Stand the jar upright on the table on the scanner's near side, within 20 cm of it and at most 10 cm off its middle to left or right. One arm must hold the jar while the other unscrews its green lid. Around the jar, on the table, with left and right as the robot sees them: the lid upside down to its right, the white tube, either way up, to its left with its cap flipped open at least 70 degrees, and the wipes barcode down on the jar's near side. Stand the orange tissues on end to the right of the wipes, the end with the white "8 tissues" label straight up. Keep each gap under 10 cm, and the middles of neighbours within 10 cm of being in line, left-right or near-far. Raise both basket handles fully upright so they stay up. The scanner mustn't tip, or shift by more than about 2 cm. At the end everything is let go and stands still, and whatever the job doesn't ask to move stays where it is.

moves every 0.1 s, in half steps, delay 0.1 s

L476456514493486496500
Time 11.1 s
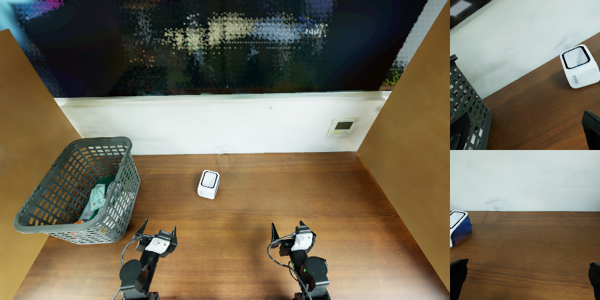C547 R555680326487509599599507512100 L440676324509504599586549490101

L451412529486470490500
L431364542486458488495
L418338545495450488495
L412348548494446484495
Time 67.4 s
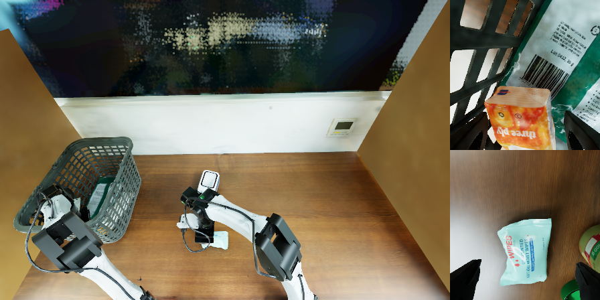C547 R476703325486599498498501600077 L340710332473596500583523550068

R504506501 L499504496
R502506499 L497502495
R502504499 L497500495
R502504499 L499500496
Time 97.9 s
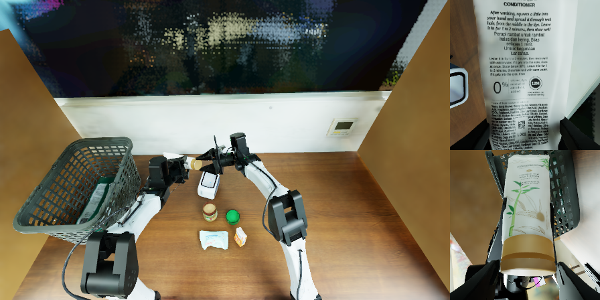C547 R470661380402519500518593468045 L456666388532535588488409540050

R496494491509556482490 L494498499
R494494490509560482490 L494498499
R494494490511564480490 L494498500
R492496490511566480490 L494500500
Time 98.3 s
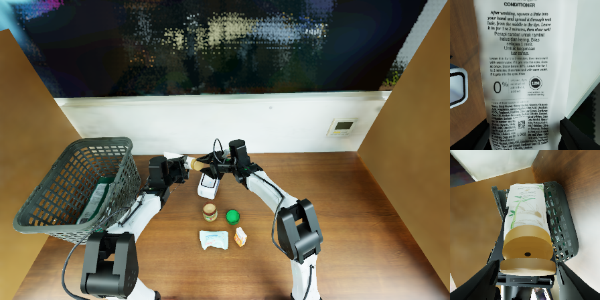C547 R471660378409528530518593468045 L456666388532535588489409540050

R490498489512570478490 L496502501
R488498489512570478490
R488498489514572479490
R490500489514572479490 L502504499
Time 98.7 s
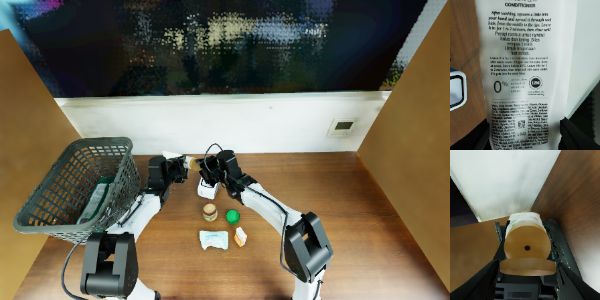C547 R471659376430535563518593468045 L454665389531534589489408539050

R493502488512572478490 L507504498
R495500488511572480490 L509504496497504495490
R493502494511568482490 L509504496
R490506499512564485490 L502508499
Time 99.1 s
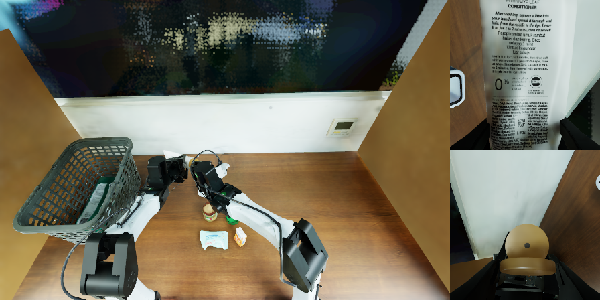C547 R470657373462537585519593469045 L455664389532533589488409539050

R489510501511558488490 L502510500
R491510502511552490490 L502510499
R493512504507538496490 L504510499
R492512506506524500490 L504510499
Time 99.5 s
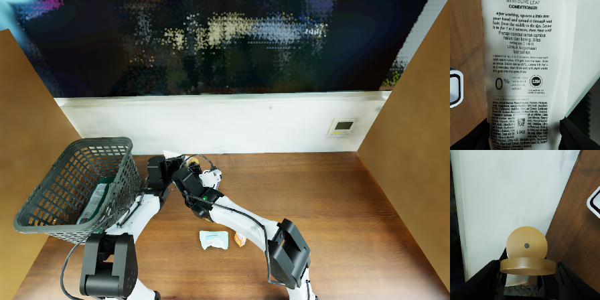C547 R468657371488534593521593469045 L454664389531533589486409539050

R494512509503514503490 L504510499
R494512509503510505490 L504508499
R494512509503510505490 L504508499
R494512509503510505490 L502508499
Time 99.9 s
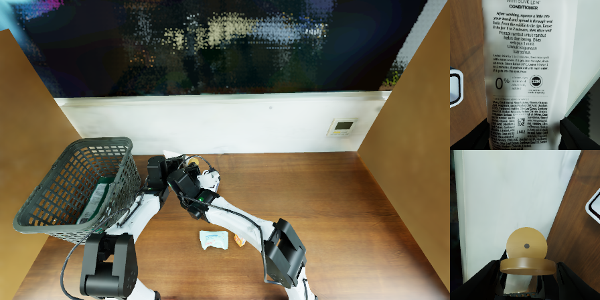C547 R468657371493533594521593469045 L454664389531533589486409539050

R494512509501508504490 L502508499
R496512509501504504490 L504508499
R498510508 L507508498
R499508506 L509506498
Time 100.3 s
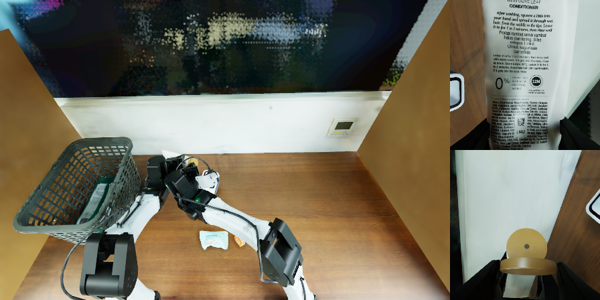C547 R468657371496532595519593470045 L453665389529534590487409539050

R501506504 L509504498
R501504504 L507502498
R500504502 L507502498
L507502498
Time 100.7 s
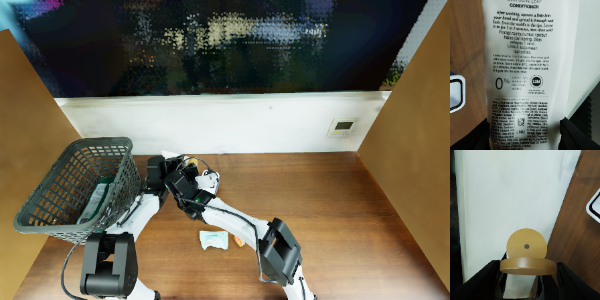C547 R467658371496532595519593470045 L453665389529534589487409539050

L507500498
L509502498
L507500498
R498502500498498501536 L507502498
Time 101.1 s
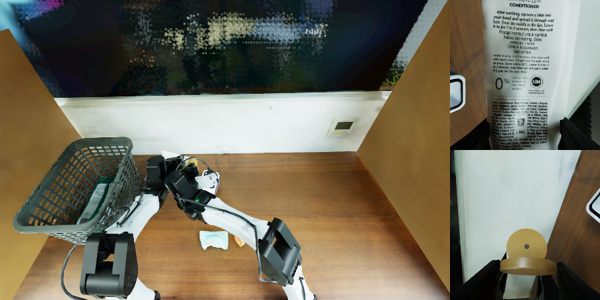C547 R467658372496531595519593470045 L453665389529534589487409539050

R498502500498500501536 L507500498
R500500498498500500521
R507488498 L484500506504492509490
R509482498 L480500507504490509490
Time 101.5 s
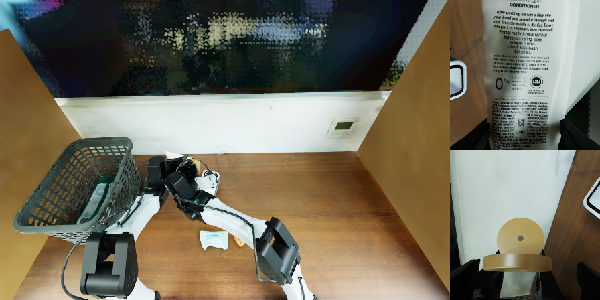C547 R466661372494533594516593468079 L456665388536534587485410542050

R509482498 L480500507504490509490
R506480500 L484500506504492509490
R506478500 L486500505502494507490
R507468471 L491500502501496504490
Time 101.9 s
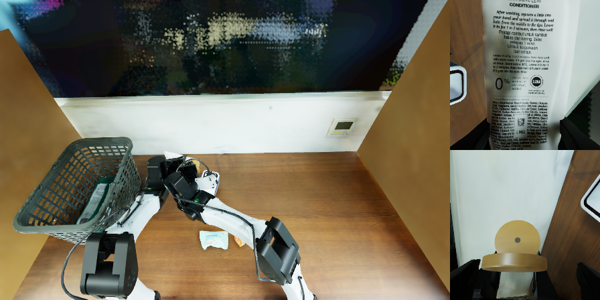C547 R466661371495534594518593467079 L455665388533534588486410540050

R509458440 L496500501
R518450420504498499500
R521450408506496500500
R566478428506480477500 L500530467489516526490
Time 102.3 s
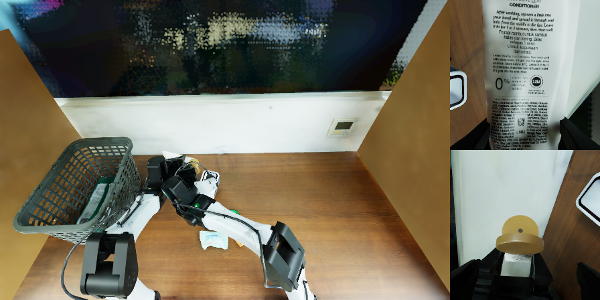C547 R467657364494534594521592468079 L454665389531534589487409540050

R608510449506466452500 L499562432478530552490
R632528459510450430500 L498572409477546573490
R640532468514440419500 L499556405484558579490
R633540464520432414500 L497552406486566581490
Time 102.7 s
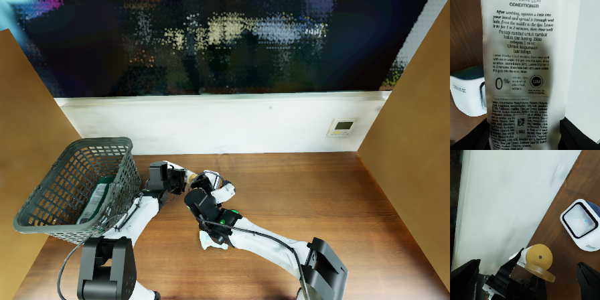C547 R485657354486531594542588477079 L454679377531559575515419557050

R624546459525426411500 L495560408486570581490
R615552455529426408500 L492564409484574579490
R609552451535424410500 L490566411480574578490
R602552448541426411500 L491564413479578575490
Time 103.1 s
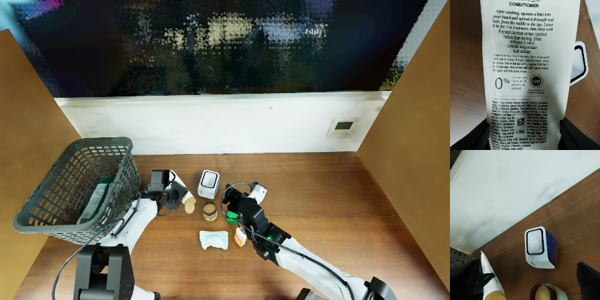C547 R513663349473529592577564502079 L453692360527581552562444555050

R597552444547426413500 L488564417477578573490
R585550441548430415500 L489566423474580570490
R577550439550432418500 L488570427473582567490
R529532450537442443500 L490580452479560548490
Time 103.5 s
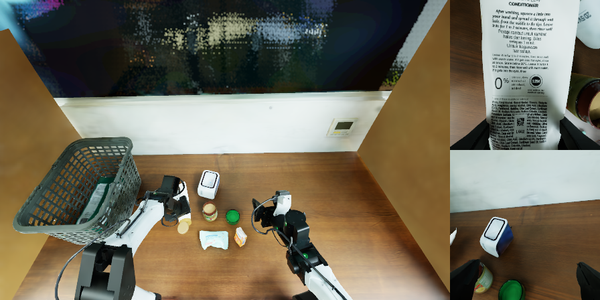C547 R538670344464525590592524530079 L453702346512594530594479528050

R485516463523452467500 L488586472488536530490
R465506475512464485500 L488576489494516517490
R478506482506480493500 L492562490494508509490
R486508488503488497500 L496542491495504505490
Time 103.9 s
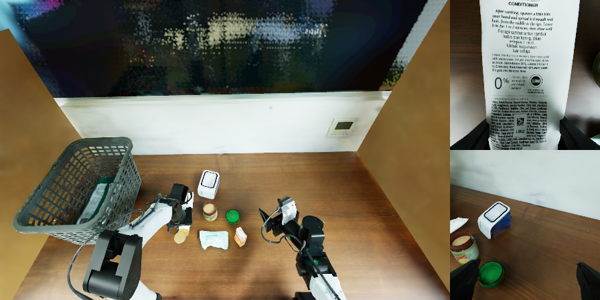C547 R540672340452523585587502549079 L452714341503597524599495509050

R492508492502492500500 L498530491
R495508495 L498522493
R499508496 L499520496
R500506498 L500516494
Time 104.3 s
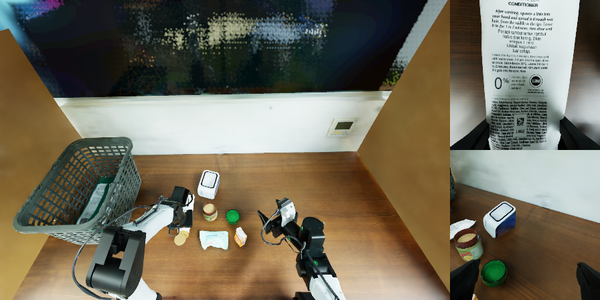C547 R538673338448522583585501553079 L452718341502597523600496507050

L500512494
L500510494496498501524
L500510494496498501524
L500510494496498501515
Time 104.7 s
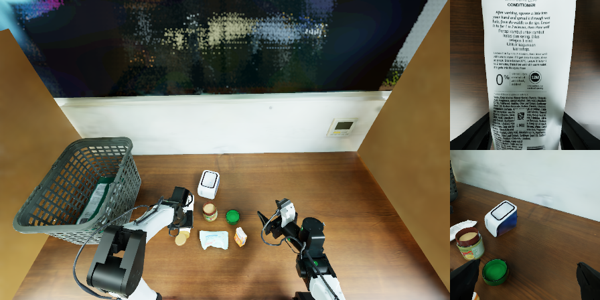C547 R538673338448522582585501553079 L452719341502597523600496507064

L499508496
L501504496
hold
hold
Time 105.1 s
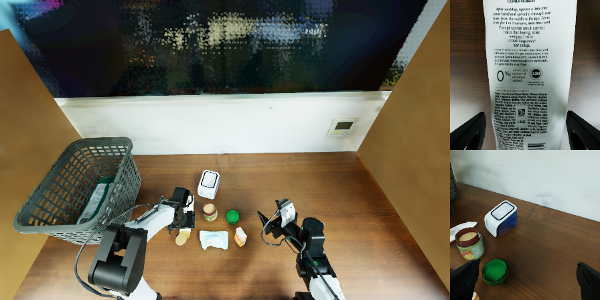C547 R538673338448522583585501553079 L452720341501598522600497507072

hold
L500478498
L499454498
L501406513
L505358536517500498500
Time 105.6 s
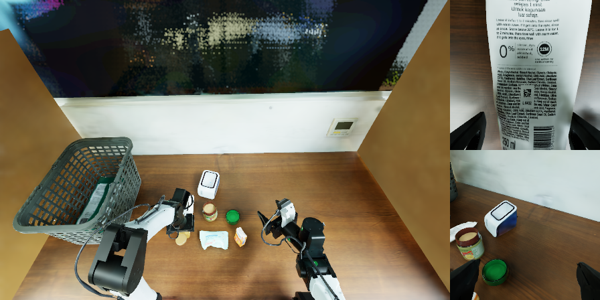C547 R538673338448522583585501553079 L451719335500599513600499508072

L483332574533502498489
L456334590543504501489
L435344595544506505482
L419348591541508508487
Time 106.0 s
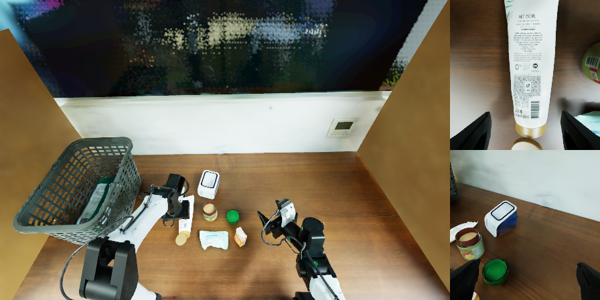C547 R538673338448522583585501553079 L448698344500597523600498508059

L417344590543510511481
L415342590544512513487
L414348585542512515482
L413354581539512516488
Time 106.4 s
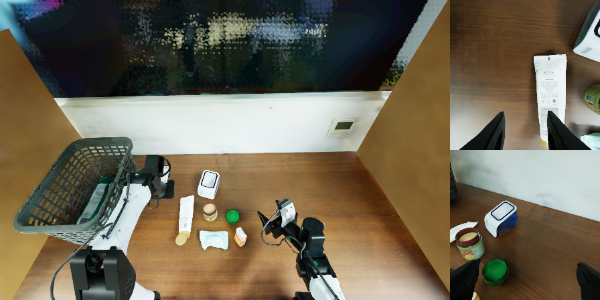C547 R538673338448522583585502553079 L436676358496590543600501507034

L414362579539514516492
L414364577541514519500
L410366578541514517500
L407366582544514515500
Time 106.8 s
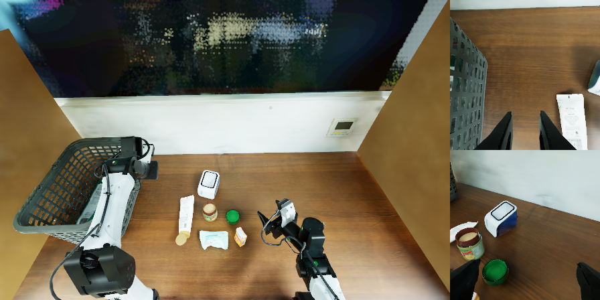C547 R538673338448522583585502553079 L421656371489579560599509506024

L393392588541512508500
L386416591539512502500
L395466589528512487500
L410504586523514475500
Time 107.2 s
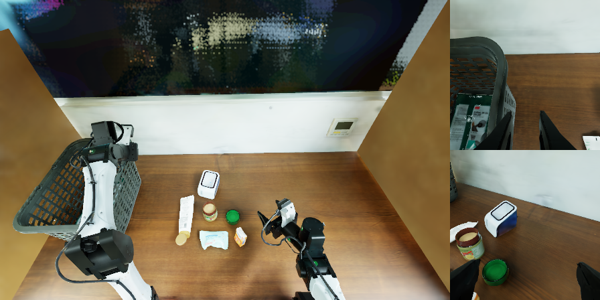C547 R538673338448522583585502553079 L402642386487566574599511508024

L453516564514514479500
L485512544508512485500
L505494530508510494500
L506488526507508498500
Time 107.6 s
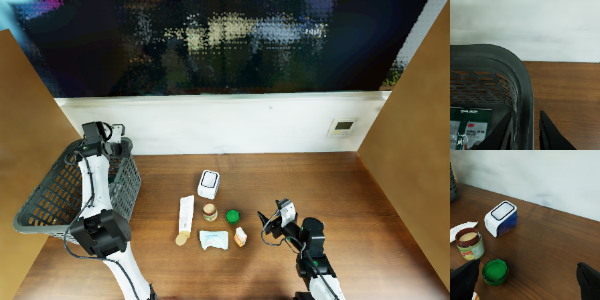C547 R538673338448522583585502553079 L392651396495566575600501505024

L504484517506506500500
L501484511506504500500
L504478507506504500500
L505472505508504500500
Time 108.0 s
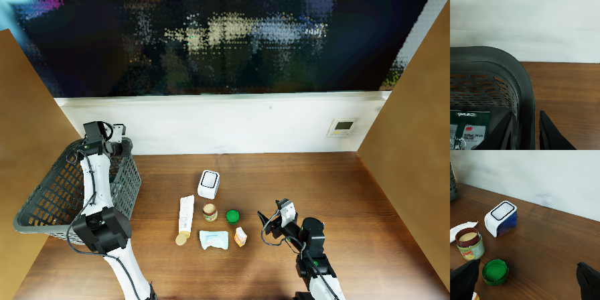C547 R538673338448522583585502553079 L391652398496567574600500505024

L505472505508504500500
L503474505508504500500
L503478505508504500500
L503486503506504500500
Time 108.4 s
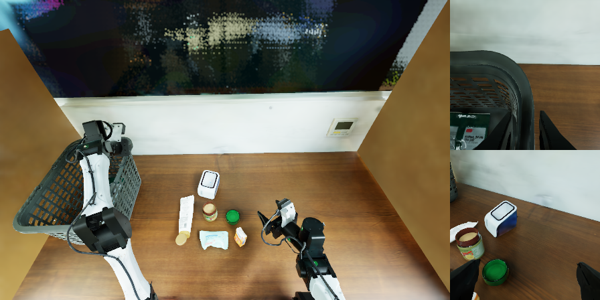C547 R538673338448522583585502553079 L392650398497565576600500504024

L501490502
L500494500
L498494500
L498496500
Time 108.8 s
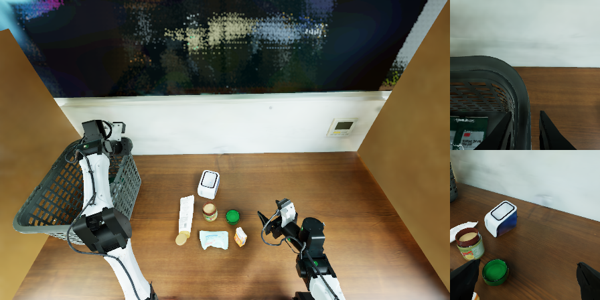C547 R538673338448522583585502553079 L392650398498564577600499503024

L498496500
hold
hold
hold
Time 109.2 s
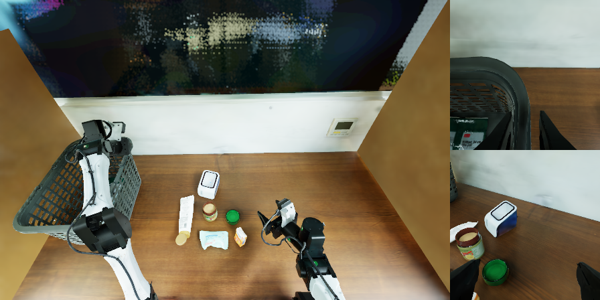C547 R538673338448522583585502553079 L392649399498564577600499503024

L498502500
L496506501
L496512501
L498520500
L499526498
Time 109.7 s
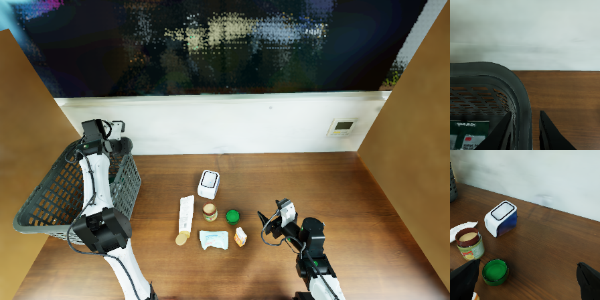C547 R538673338448522583585502553079 L392648400498562579600500503024

L500530494494502499500
L500526494494502499500
L502520492
L500518492
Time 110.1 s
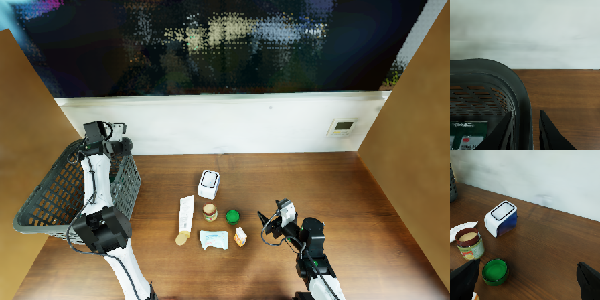C547 R538673338448522583585502553079 L392651400498563578600500502024

L501518490
L501510490
L501504490
L501500490
